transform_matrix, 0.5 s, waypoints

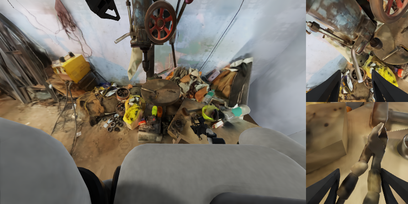R 447 -303 57, 73 32 -60, 40 -91 0, 58. L 526 210 760, 76 -34 -55, -64 -49 -59, 44. Base. Camera 64 61 756, 69 1 -72, 1 -100 0
right matrix: 0.547 0.404 0.733 0.447 0.243 -0.915 0.322 -0.303 0.801 0.002 -0.599 0.057; gripper: 0.058
left matrix: 0.066 -0.641 0.765 0.526 -0.803 -0.489 -0.340 0.210 0.592 -0.592 -0.547 0.760; gripper: 0.044
base: 0.000 0.000 0.000

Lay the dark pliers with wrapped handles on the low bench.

right matrix: 0.558 0.403 0.726 0.443 0.239 -0.915 0.324 -0.307 0.795 -0.008 -0.607 0.015; gripper: 0.079
left matrix: -0.032 -0.541 0.840 0.521 -0.926 -0.300 -0.229 0.190 0.376 -0.785 -0.492 0.760; gripper: 0.035
